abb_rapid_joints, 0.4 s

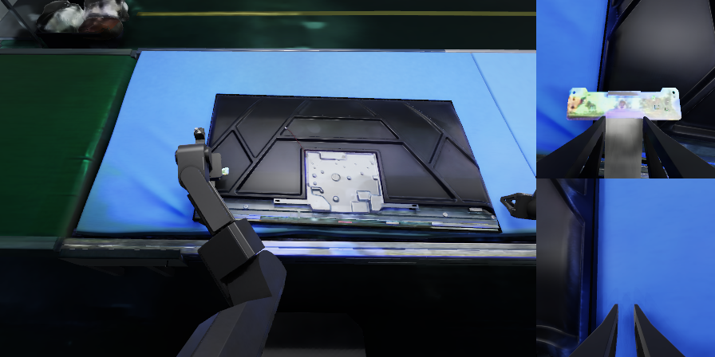R joints -30 49 13 -31 -46 32 34, 479 -618 62, 62 2 -78, -7 -99 -9, 15. L joints 38 13 40 80 -26 -28 -89, 521 279 128, 26 3 -97, 12 -99 0, 37. Camera 141 98 806, 48 1 -88, 1 -100 0
T_ROB_R: MoveAbsJ [-30.2,48.6,13.1,-31.2,-46.0,32.4,33.8], vmax, fine, tool0;
T_ROB_R: g_MoveTo 14.9;
T_ROB_L: MoveAbsJ [37.7,13.0,39.6,80.0,-26.0,-28.1,-89.3], vmax, fine, tool0;
T_ROB_L: g_MoveTo 36.5;

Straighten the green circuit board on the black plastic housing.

T_ROB_R: MoveAbsJ [-30.3,46.9,13.6,-29.6,-45.6,32.2,32.7], vmax, fine, tool0;
T_ROB_R: g_MoveTo 15.1;
T_ROB_L: g_MoveTo 34.7;
